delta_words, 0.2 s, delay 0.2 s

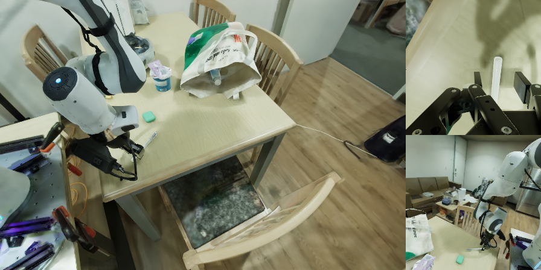R -231 562 376, 11 98 19, -89 1 46, 44. Camera 590, 0 78 63, 100 0 0

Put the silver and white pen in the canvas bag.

R left 1 down 16 away 2 ccw 1 open 1
